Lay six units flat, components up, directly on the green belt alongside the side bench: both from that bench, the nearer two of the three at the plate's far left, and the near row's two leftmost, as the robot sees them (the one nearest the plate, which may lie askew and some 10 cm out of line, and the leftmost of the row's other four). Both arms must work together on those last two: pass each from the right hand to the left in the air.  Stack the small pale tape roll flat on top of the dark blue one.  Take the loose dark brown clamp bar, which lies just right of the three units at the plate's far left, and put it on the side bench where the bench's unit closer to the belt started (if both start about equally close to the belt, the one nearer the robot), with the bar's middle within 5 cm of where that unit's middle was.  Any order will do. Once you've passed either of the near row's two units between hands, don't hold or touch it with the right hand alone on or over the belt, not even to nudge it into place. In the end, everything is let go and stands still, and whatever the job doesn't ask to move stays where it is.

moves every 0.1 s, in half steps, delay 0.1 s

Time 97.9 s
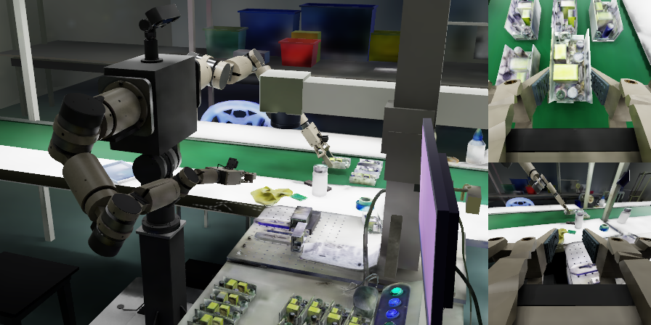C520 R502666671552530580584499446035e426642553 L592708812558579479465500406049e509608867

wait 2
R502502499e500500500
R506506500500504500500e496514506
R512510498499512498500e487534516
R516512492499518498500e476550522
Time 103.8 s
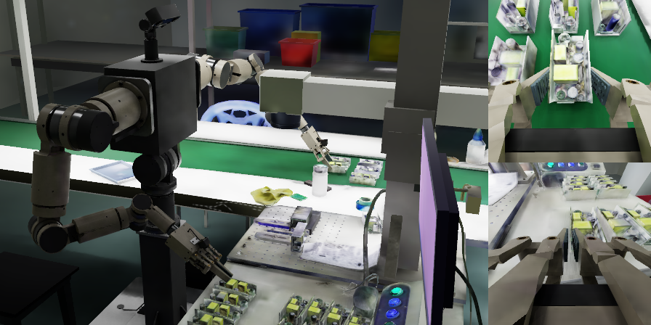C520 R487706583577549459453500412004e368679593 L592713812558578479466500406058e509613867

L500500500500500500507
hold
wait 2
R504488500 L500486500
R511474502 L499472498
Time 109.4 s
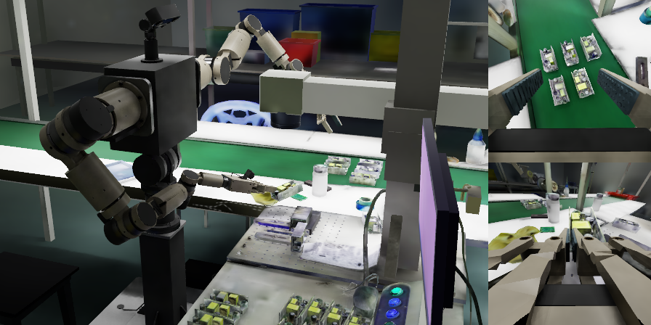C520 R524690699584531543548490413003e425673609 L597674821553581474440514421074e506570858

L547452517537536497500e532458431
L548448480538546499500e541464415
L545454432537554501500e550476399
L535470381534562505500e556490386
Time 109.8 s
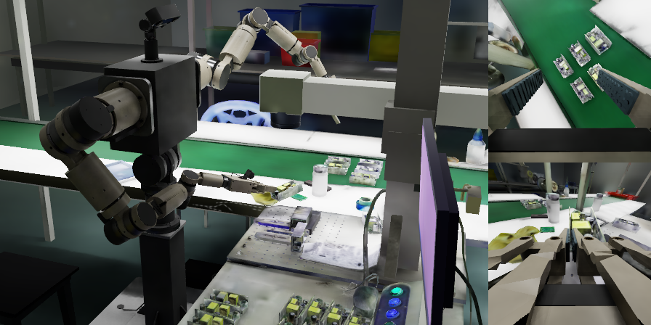C520 R524690699584531543548490413003e425673609 L607663820547586482420533449074e514563842

L514492331528572507500e560508378
L484518289522578513500e557528372
L444544261515582518500e554548369
L401562247506584523500e543562373
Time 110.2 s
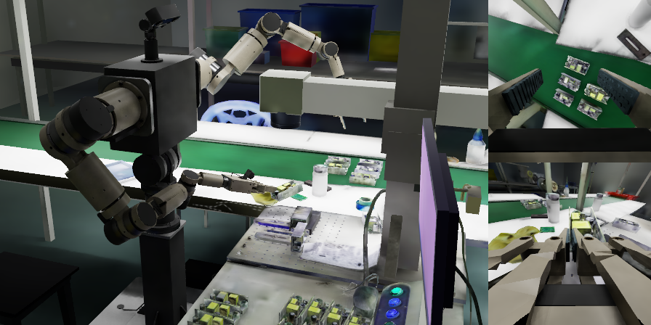C520 R524690699584531543548490413003e425673609 L607662780529593476405531506074e525566816

L360570251500584528500e534574379
L328570269492580531500e521582390
L307560298486572533500e511582402
L304544333484564531500e501578416
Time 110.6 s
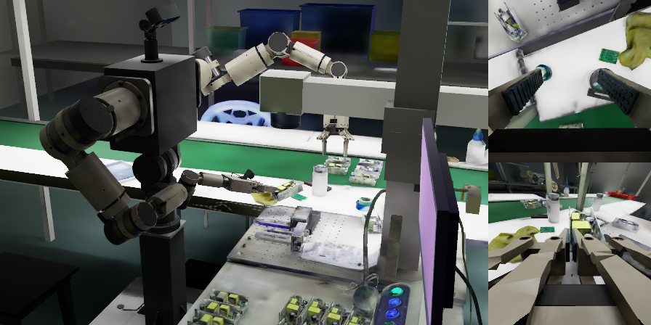C520 R524690699584531543548490413003e425673609 L575676728491594466422514561074e532581791

L319526368483556530500e496572431
L347512403484544527500e493562445
L385504436486530520500e493544462
L434502465491516512500e496522482
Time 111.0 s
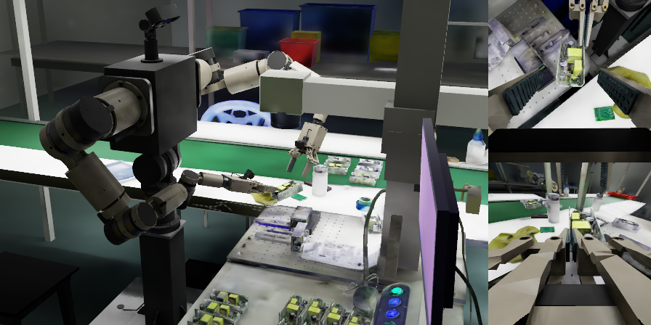C520 R524690699584531543548490413003e425673609 L539680702459584465447509584074e531595777

L476500487498506505500e497510492
hold
hold
hold
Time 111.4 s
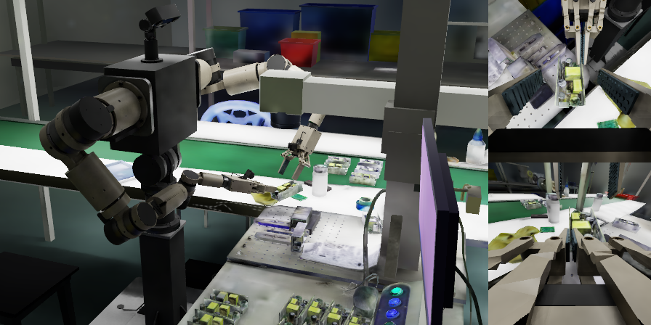C520 R524690699584531543548490413003e426673609 L534680699454582465451509587074e531598775

hold
R495482498
R492464496501498502498
R493462498
R493464498
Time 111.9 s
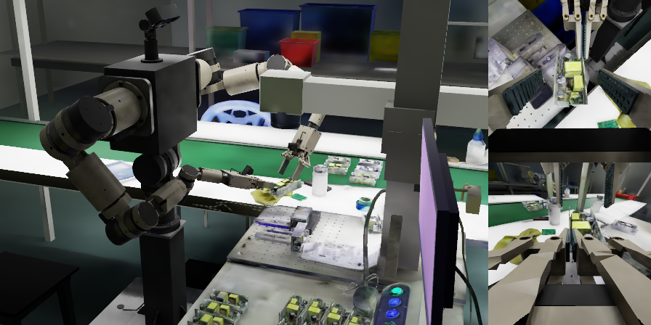C520 R523685699584532544549491413003e427672608 L534680699454582465451509587074e531598775

R494472500
R496480500
R497486499
R498492501
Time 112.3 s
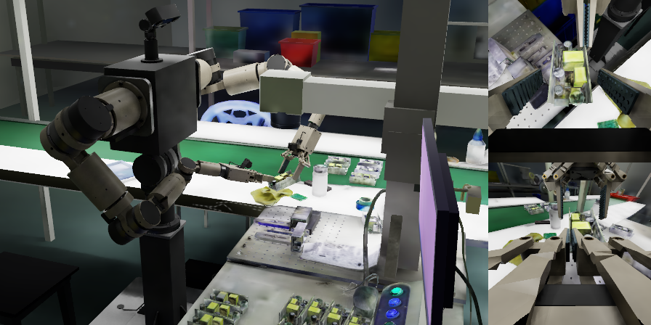C520 R521680699584532544549491413003e428671607 L534680699454582465451509587074e531598775

hold
hold
hold
hold
L500500500500500500460
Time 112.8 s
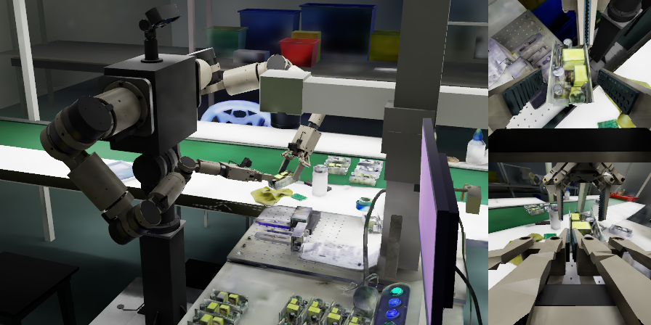C520 R521679699584532544549491413003e428671607 L534680699454582465451509587074e531598775

L500500500500500500460
L500500500500500500460
L500500500500500500460
L500500500500500500460
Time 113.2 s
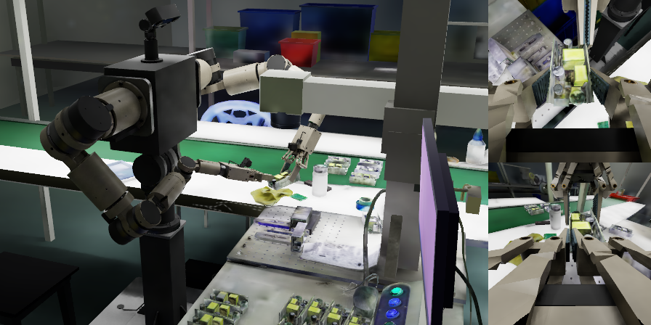C520 R521679699584532544549491413003e428671607 L534680699454582465451509587049e531598775

L500500500500500500460
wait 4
R500500500499500498514
R500500500499500498511
R500500500500500500508
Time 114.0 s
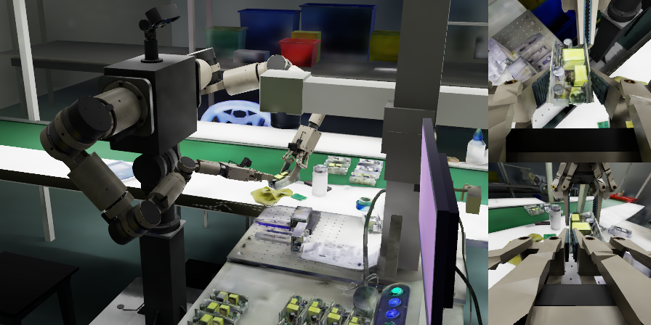C520 R521679699584531544549490413008e428671607 L534680699454582465451509587049e531598775

hold
hold
hold
R488490491
R476482486
